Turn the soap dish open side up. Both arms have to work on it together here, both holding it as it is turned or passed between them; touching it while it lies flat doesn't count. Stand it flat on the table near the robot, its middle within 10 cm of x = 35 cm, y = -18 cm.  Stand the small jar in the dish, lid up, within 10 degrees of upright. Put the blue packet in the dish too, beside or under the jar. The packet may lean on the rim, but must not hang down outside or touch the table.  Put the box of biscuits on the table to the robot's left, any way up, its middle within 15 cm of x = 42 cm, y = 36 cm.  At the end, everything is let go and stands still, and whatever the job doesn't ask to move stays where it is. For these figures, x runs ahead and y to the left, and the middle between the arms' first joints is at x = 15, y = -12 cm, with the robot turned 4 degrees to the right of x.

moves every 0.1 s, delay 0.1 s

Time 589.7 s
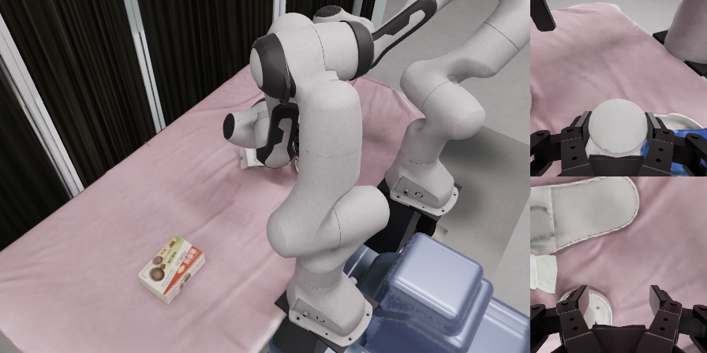C550 R544742517504599487594501534062e645622510 L538752490574559532539500408051e518615413

hold
L500503499
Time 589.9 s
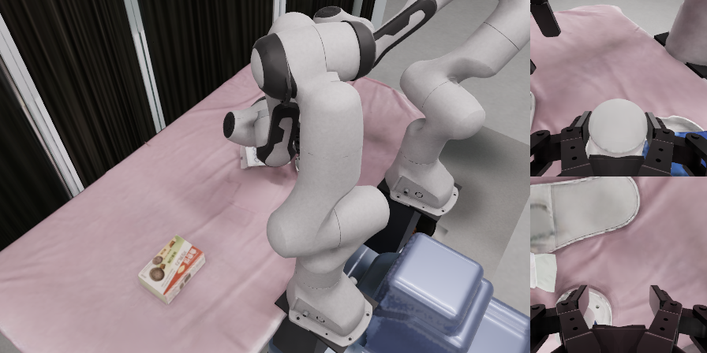C550 R544742516504599487594501535062e644622510 L538752490574559532540500408051e519614413

hold
hold
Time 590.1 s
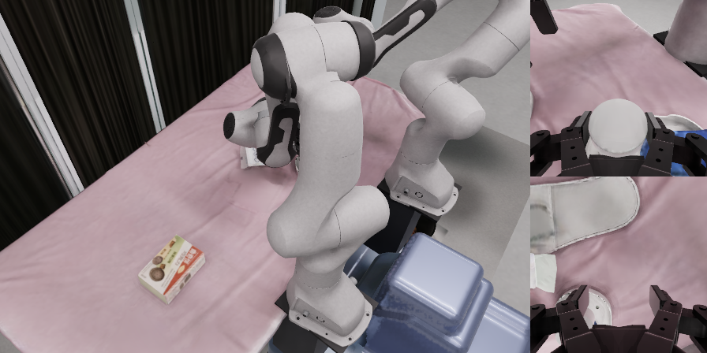C550 R544743516504599487594501535062e644622510 L538752489574559532540500408051e519614413

hold
hold
